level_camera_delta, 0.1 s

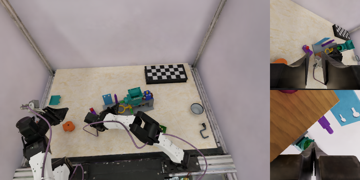R -115 865 478, 23 44 87, -61 -63 48, 0. L -375 731 374, 18 21 96, 81 -58 -2, 32. Camera 983, 0 83 56, 100 0 0

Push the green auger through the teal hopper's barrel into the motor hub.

R506488505505501502500 L500500500500500500499
